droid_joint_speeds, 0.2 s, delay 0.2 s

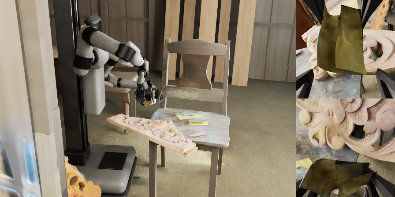R joints -76 28 -90 -121 -108 -70 -24, 300 -7 134, 30 0 -95, -95 6 -30, 64. L joints 31 41 10 -128 13 -19 -80, 313 80 102, 1 -96 -26, -96 7 -29, 89. Camera 479 -1818 827, -9 93 -34, 100 10 0

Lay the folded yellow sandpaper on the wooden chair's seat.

[0.00, 0.00, 0.00, 0.00, 0.00, 0.00, 0.00, 0.38, -0.01, 0.05, -0.07, -0.03, -0.02, 0.01, 0.10, 0.01]
